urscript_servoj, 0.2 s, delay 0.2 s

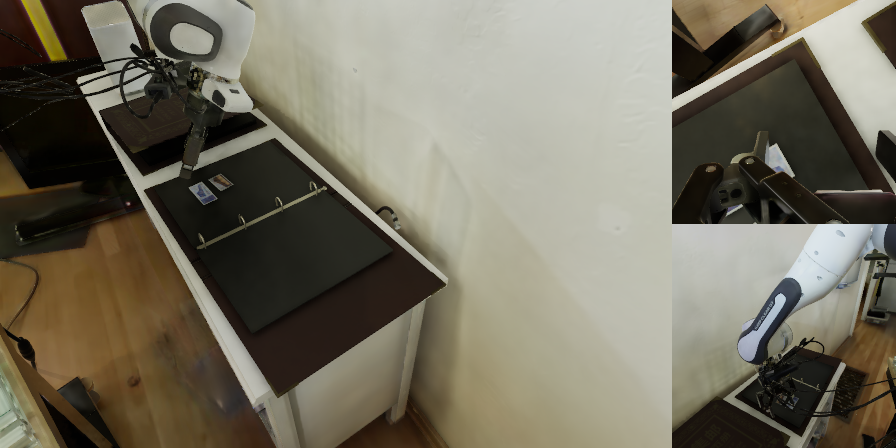R joints 33 55 -22 -101 41 121 25, 483 158 37, -45 16 -88, 59 79 -16, 80. Camera 182 -589 570, 50 52 -69, 70 -72 -3
servoj([0.5774, 0.9686, -0.3876, -1.7609, 0.7106, 2.1102, 0.4295])
rq_move(23)

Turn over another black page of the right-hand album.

servoj([0.5722, 1.0156, -0.3806, -1.7178, 0.7172, 2.1317, 0.4497])
rq_move(25)
